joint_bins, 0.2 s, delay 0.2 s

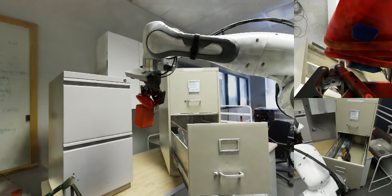R joints 0 4 23 -67 -17 83 105, 566 138 504, 30 -16 -94, 95 9 29, 58. Camera 45 525 531, 82 -57 3, -57 -82 -2

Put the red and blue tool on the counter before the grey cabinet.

128 130 128 121 128 135 130 53
